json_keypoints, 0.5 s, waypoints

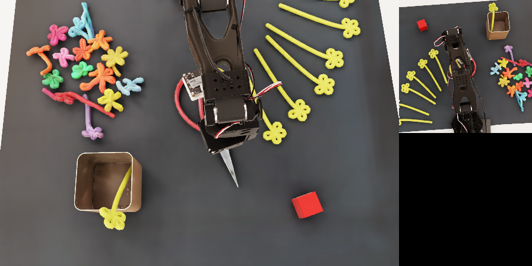R 265 39 13, 1 0 -100, -39 92 0, 16. Camera 385 14 561, -24 -1 -97, -4 100 0
{"arm": {"points": [264.0, 38.6, 132.9, 272.2, 22.5, 12.9, 257.9, 55.8, 12.9]}}

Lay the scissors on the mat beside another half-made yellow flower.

{"arm": {"points": [262.9, 39.7, 133.9, 276.0, 17.2, 14.0, 255.1, 63.9, 13.9]}}
